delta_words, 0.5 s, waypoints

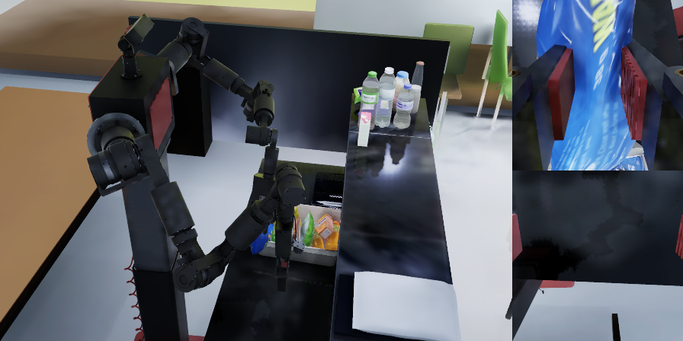R 76 1134 1120, 1 100 1, -14 1 -99, 86. L 15 1294 1488, -13 95 -29, -92 0 40, 22. Camera 1513, 0 56 83, 100 0 0

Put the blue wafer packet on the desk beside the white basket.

R right 0 tipaway 0 L left 37 down 102 near 28 tipnear 1 ccw 3 close 3
